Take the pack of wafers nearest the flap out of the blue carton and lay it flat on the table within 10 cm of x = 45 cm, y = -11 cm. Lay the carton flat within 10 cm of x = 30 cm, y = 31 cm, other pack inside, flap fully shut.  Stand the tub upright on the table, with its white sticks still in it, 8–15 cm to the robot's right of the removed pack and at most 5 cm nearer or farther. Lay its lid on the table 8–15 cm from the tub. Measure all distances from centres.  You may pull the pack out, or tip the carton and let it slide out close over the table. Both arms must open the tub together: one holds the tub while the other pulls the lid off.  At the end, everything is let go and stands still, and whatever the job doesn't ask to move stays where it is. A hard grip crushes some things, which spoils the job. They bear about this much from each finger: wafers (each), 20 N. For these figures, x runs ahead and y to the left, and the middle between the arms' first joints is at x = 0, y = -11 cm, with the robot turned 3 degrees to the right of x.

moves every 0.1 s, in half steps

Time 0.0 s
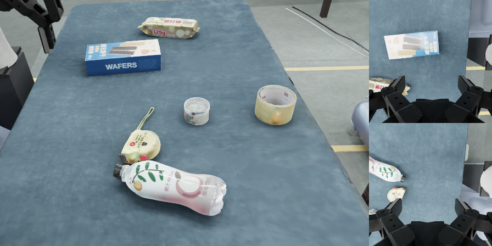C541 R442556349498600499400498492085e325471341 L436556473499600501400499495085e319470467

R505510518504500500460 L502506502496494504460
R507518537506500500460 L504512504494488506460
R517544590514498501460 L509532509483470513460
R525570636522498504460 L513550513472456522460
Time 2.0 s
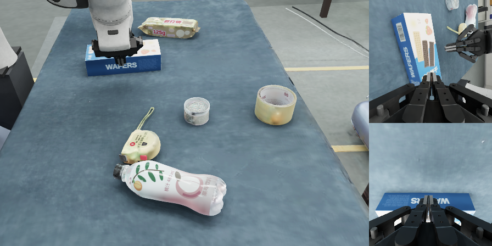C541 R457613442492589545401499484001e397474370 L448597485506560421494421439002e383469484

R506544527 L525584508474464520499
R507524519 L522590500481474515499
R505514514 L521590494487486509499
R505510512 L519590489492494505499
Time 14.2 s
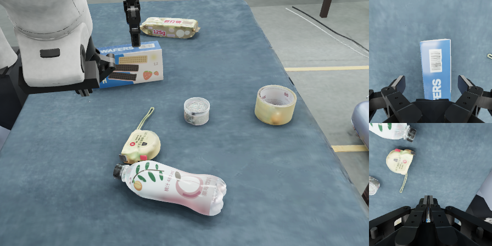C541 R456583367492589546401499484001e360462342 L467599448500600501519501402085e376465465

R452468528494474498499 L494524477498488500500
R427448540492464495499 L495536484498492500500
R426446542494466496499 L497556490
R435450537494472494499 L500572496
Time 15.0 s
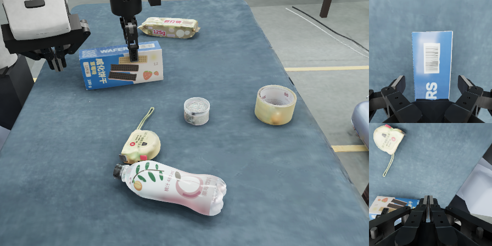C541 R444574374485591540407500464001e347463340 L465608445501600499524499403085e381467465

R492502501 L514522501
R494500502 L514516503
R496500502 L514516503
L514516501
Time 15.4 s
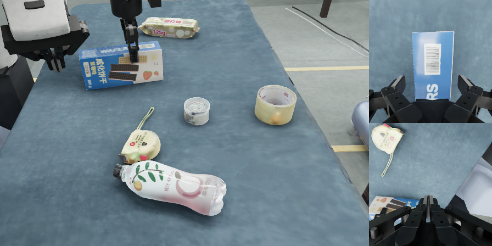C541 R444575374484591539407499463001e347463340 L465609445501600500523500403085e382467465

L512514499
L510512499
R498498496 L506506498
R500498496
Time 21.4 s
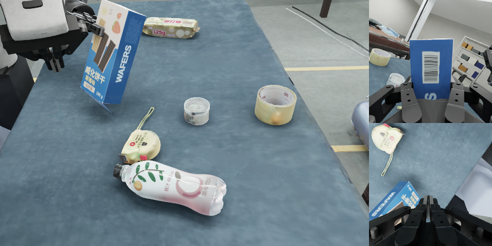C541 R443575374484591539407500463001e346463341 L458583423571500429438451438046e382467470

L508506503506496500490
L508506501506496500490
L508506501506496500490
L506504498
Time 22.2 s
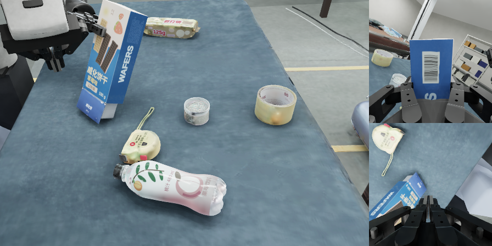C541 R444574374485591539407500463001e346463341 L459583424572501431439453436046e381467469

L502504500
L500504500
L500504500
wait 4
L520508524487498511490
L538512547474498520490
L557526567461498531490
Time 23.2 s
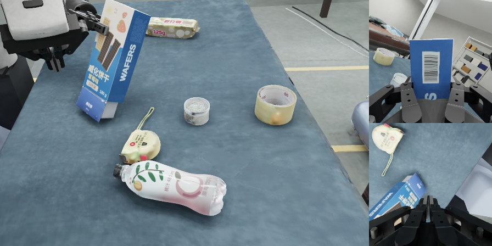C541 R444574374484591539407500463001e346463341 L460583425573501431441449437046e381467470

L568542580455500539490
L570562578455502541490
L567576572455504541490
L559580561457506537490
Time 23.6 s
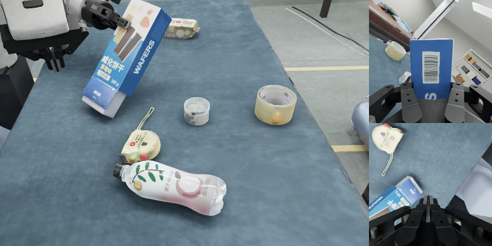C541 R444574374484591539407500463001e346463341 L471588437574502433456426448046e390471475

L554578554457506533490
L548572552462506529490
L544566550464506525490
L544560552466506521490
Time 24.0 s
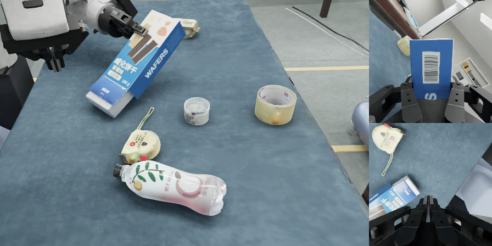C541 R444574374484591539407500463001e346463341 L477596443574503433467415459046e401478479

L544556554468506520490
L544552556471506518490
L542548557473506516490
L542538557477506514490
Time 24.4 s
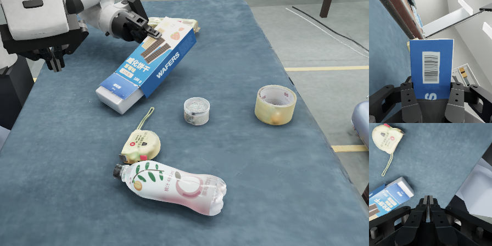C541 R444574374484591539407500463001e346463341 L485603451574503433476408469046e408485484

L540530555479506510490
L538520555481506509490
L536514553483508507490
L528498546481508511490
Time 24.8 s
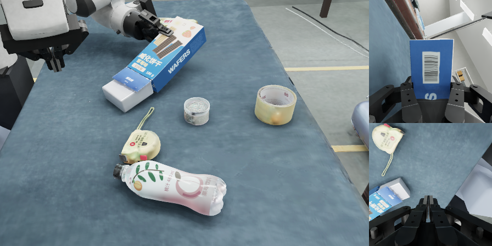C541 R444574374484591539407500463001e347463341 L492604458575502434480406474046e411488486

L521484540477508514490
R507496515500498500499 L515466535470508524490
R514492529500496500499 L511454535463508531490
R535480569500488500499 L494458526459510539490
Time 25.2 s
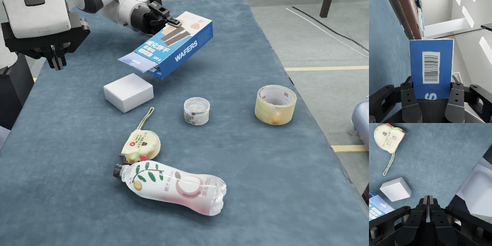C541 R445574375485591540407501463001e348463341 L497600462574500433489401488046e410488487

R554472607500482500499 L479464516454512545490
R569464640498478502499 L462478503452512548490
R580462657498476504499 L450490492450512552490
R583464661496478506499 L441500485448514554490
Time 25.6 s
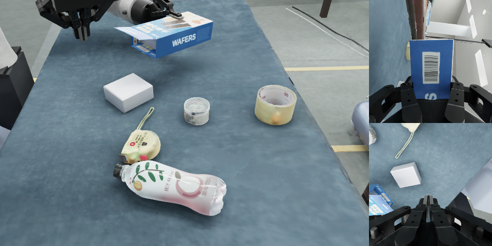C541 R452568390483591539411503454001e356462343 L496597462572501430509401508046e408486488

R587464661498478506499 L437502481448514554490
R588464657498478506499 L441498485452512548490
R588462655498478504499 L447494488457510541490
R584462651496480504499 L458490495470508526490
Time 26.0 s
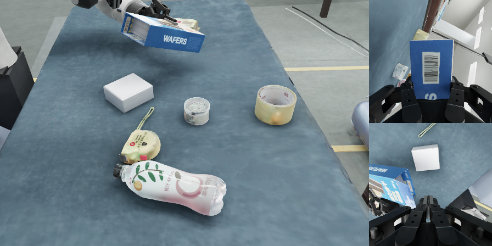C541 R466561417476590537419502441001e376464351 L490599459568502427535411530046e408486488

R581462647496480502499 L466486499479508514490
R562478627492484501499 L472484504485506507490
R548494608490486499499 L476484504490506505490
R522516580490492499499 L476484504490506505490
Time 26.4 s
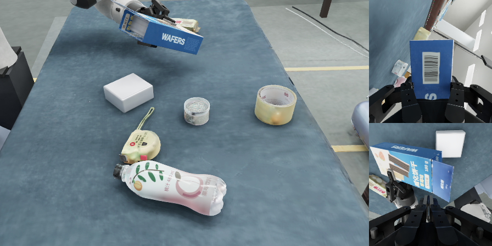C541 R474558435472589536424503435001e390468358 L490599458568502427538413533046e408486489

R503530560490496499499 L476484504490506503490
R493528538488498497499 L479486506492504503490
R492518523490500495499 L488490505
R499504514491502493499 L494494502
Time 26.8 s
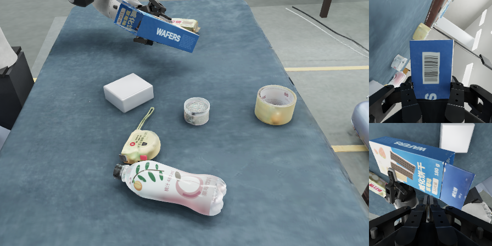C541 R473564443468588535426500433001e395471362 L487597459567500425540415536046e406485490

R503496508491504491499 L498496496
R506492504491504491499 L500500494
R506492504491504491499 L502502496
R504492502491502491499
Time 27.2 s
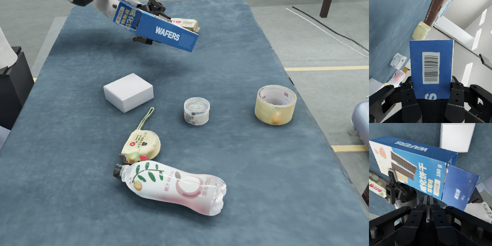C541 R473564443468588534426500433001e395471362 L486597459566500425540416536046e406485490

R504494502491502491499 L502504500
R502494504493502493499 L502504502
R498494502496502496499 L502504502
R498494498 L502504502
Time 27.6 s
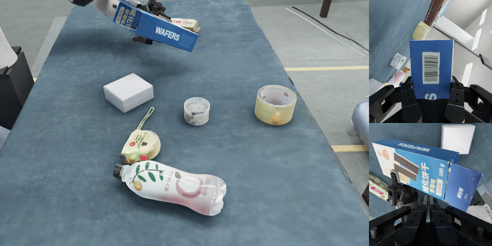C541 R474564445471590532425500434001e395471362 L486597459566500425540416536046e406485490

R498496494 L502504502
R499496492 L502504502
R496496494 L502504502
R496496494 L502504502
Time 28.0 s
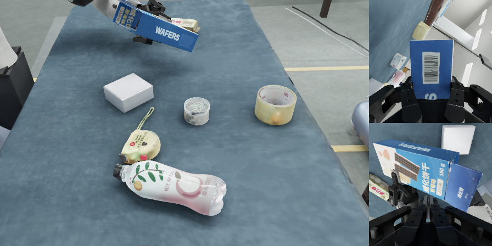C541 R474563445472590532425500434001e395471362 L486597459566500425540416536046e406485490

R496498494 L502504502
R496500494 L502504500
R496502494 L502504500
R496504494
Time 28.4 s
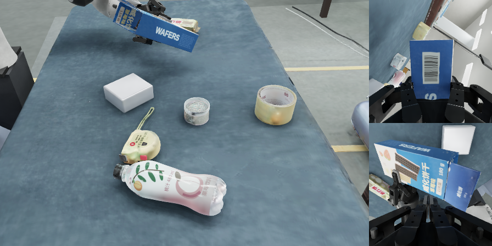C541 R474563444472591532425500434001e394471362 L486597459566500425540416536046e406485490

R494502494
R496502496
hold
hold
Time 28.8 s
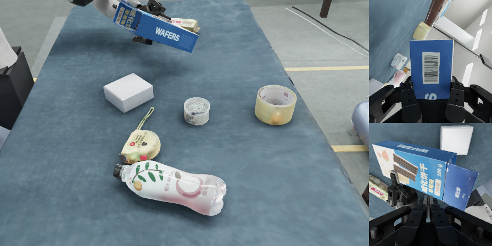C541 R473563444472591532425500434001e394471362 L486597459566500425540416535046e406485490

hold
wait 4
R481494482
R463490463
R450494450
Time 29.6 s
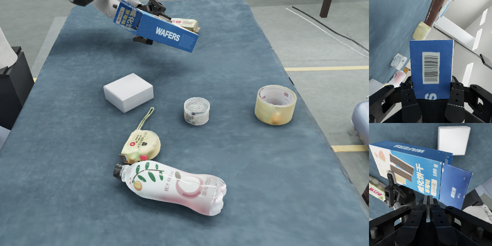C541 R471563441472591531425499434001e392469361 L487597459566500425540416535046e406485490

R444500445
R444512451
R449524462
R456536472
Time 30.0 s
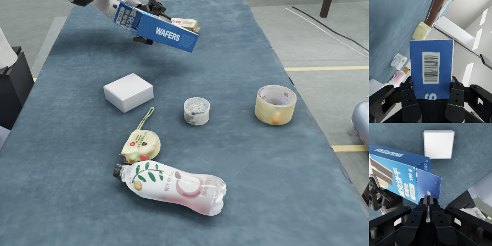C541 R464565433472591529425498433001e385466357 L487597459566500425540416535046e406485490

R463544481506500498499
R475550490506500500499
R484552497508502501499
R495550508508502501499
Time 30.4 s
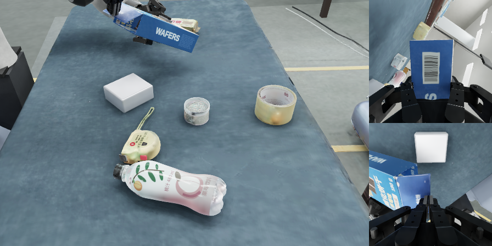C541 R460573429472592528426498433001e383466357 L486597459566500425540416535046e406485490

R505546516508502501499
R516540527508502501499
R523538536508500503499
R527534542508500503499
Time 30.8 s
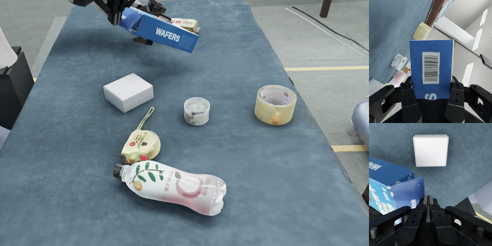C541 R460578428473592529425499434001e384466357 L487597459566500425540416535046e406485490

R529530544508500503499
R527520544508500503499
R523512544508500503499
R519508540508500503499
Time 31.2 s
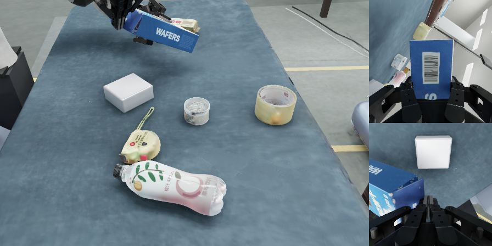C541 R461580429473592529425499434001e386467358 L487597459566500425540416535046e406485490

R517506537508500503499
R515506537508500503499
R515506537508500503499
R514508531506500502499
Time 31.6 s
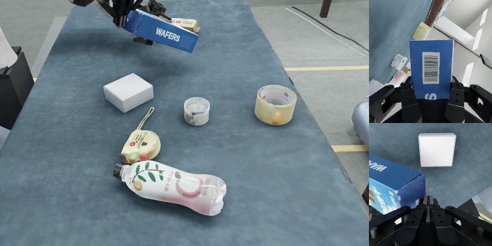C541 R462580432473591531425500434001e388467359 L487597459566500425540415535046e406485490

R510508521
R507506511
R504502506 L498496494
R502498504 L497494490
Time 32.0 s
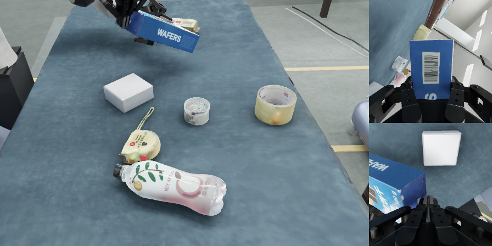C541 R463582434472591531425500434001e390468360 L487598460567501426540415535046e407485490

R500498502 L495492490
R500498502 L495492490
R500498502 L495492490
R500498502 L495492490
R500498502 L495492490
R500498502 L495492490
R500498502 L495492490
L495492490
R500498502 L495492490
R498492494 L499490492
R495488484 L500490494
R491478463502504502499 L498484504500502498490
R485468441502508504499 L497480514502502498490
R480474426503532512540 L468468544512504497490
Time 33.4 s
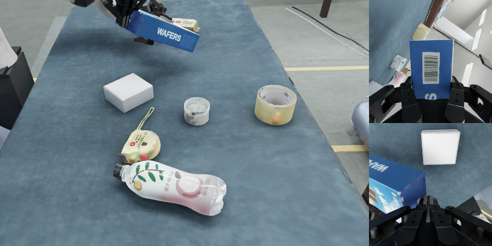C541 R464580433471590534424500436002e389468359 L487597459566500425540415535046e406485490

R477482414504554520540 L442458578524504498490
R467494407504576530540 L404446617536502497490
R463504407503590536540 L376436645546500496490
R461510413503598540540 L359430655551498494490
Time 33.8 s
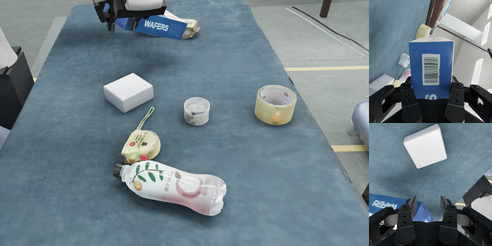C541 R464580426472584547408491461039e387467356 L479593469563507423539411524046e399479491

R456514418503602542540 L357430655553496494490
R454516422505602543534 L362444651553496494490
R452514424505602543522 L368462650553496494490
R452512424505602543510 L373490652551496494490
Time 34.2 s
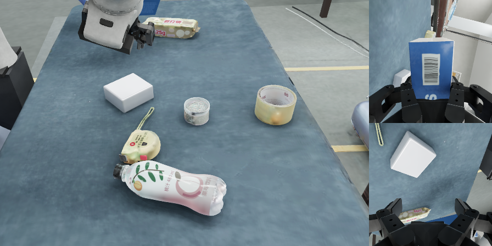C541 R463585417485574565407468516085e383465352 L457584493562524426535406499046e378469490

R450510424505602543500 L377514657551498494490
R450508424506602545500 L388540646547498494490
R450508424506600545500 L401556637544498496490
R450508426508600545500 L425570612536498499490
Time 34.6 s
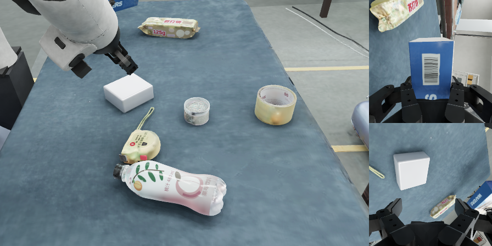C541 R462589409506570571436448557085e377463350 L441588510565535432530407481046e371467492

R452508426509600543500 L442582594528500500490
R452508428509600543500 L461598567518502503490
R451510434509600543500 L472610550514502505490
R451510440511598543500 L479616540509500507490
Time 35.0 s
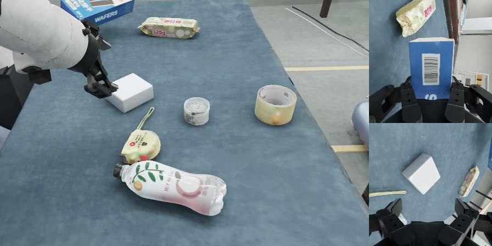C541 R460593400528570566486435575085e371463349 L436598515564539434529408474046e376470497

R450510444513596543500 L485616539508498505490
R454510446520592546500 L491600537508496505490
R458512448526588546500 L491584537506496502490
R462512451534584547500 L493562540506494502490
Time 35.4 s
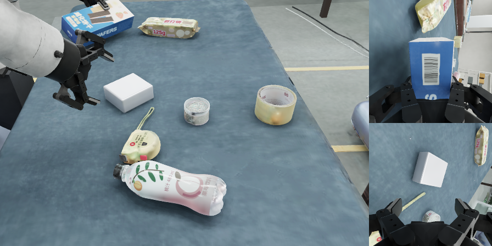C541 R458597394540572557537431562085e369462349 L435610514562540433530408473046e385476504

R463516455538580547500 L493542540508494503490
R469508463530556532500 L495528542508494501490
R474502472517532519500 L495518542508492501490
R479496480509514509500 L497516542508492501490
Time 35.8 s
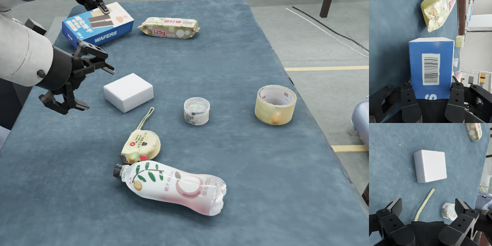C541 R456599391544572554562432540085e369462349 L434612514562540433530409473046e387478505

R481494484506508504500 L495516540506492500490
R481494486504504502500 L495516540506492500490
R481494486 L495516540506492500490
R481492488 L495516534506494500490
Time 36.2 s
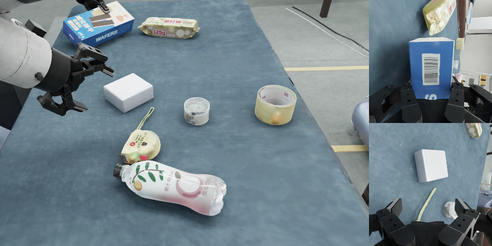C541 R455600390544572554565433537085e369462349 L434613517564541435530409472046e386479506

R485490493 L496514524
R488486497 L499512510
R494486502 L502506502
R498490502 L502502496
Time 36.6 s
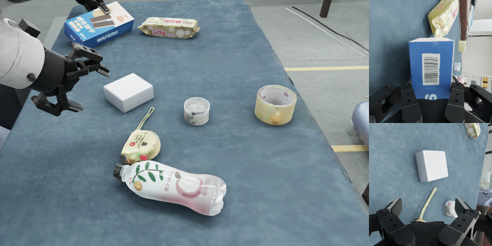C541 R453599389545571554564432536085e366462348 L434614519565542436531409472046e387480508

R500496502
hold
R500506502
R500506502
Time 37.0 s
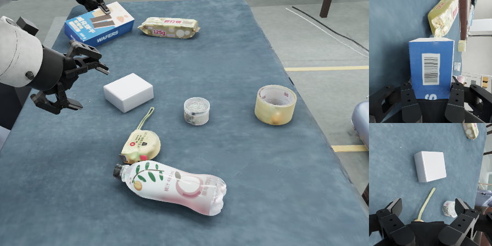C541 R453598389545571555564432536085e365462347 L434614519564542436531409471046e387480508

R500506502
R500506502
R500506500
R502506500
R502506498
R502506500
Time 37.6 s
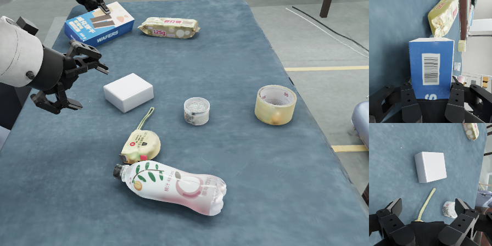C541 R453598389544571555564432537085e365462347 L434614519564542436531409471046e387480508

R502506500 L498500498500500502518
R502506500 L498500498500500502518
R502506500 L498500498500500502518
R502506500 L498500498500500500513
